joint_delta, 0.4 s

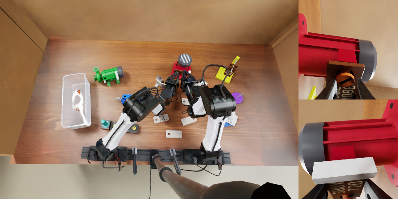R joints 11 124 32 87 -3 91, 449 -156 96, 97 24 -10, -11 3 -99, 40. L joints -47 141 64 79 -24 -99, 445 -112 97, 93 -36 2, 4 17 98, 18. Camera -37 23 930, 36 2 -93, 4 -100 -1

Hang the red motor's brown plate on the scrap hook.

R499497500498495499492 L483470457492476615495
